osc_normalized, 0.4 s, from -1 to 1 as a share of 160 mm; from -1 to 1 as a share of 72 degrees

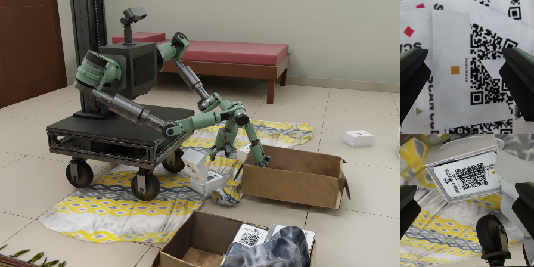R 428 0 221, -31 29 -90, -67 -75 -1, 73. L 635 187 72, 37 4 -93, 2 -100 -4, 56. Camera 949 -1670 987, -33 88 -34, 94 35 0

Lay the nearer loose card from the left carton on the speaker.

[0.000, 0.000, 0.000, 0.000, 0.000, 0.000, -1.00, -0.004, -0.002, -0.015, -0.016, -0.003, 0.000, 0.16]
